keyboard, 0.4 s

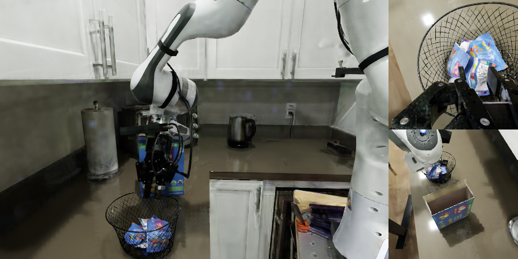R -115 311 545, -9 85 -51, -87 18 46, 34. Camera 447, 0 23 97, 100 0 0

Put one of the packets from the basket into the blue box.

> x1
